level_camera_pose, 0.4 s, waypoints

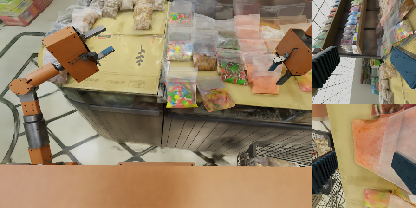R 515 474 442, 0 100 -8, 8 8 99, 78. L -171 312 450, 78 -10 61, 8 99 6, 73. Base. Camera 575, 0 85 53, 100 0 0
R629618360500600492508508599078 L457578362578490561508599506073 B500500500

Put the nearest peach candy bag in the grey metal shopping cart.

R629624361500600493508507599078 L457578362578489561508599507072
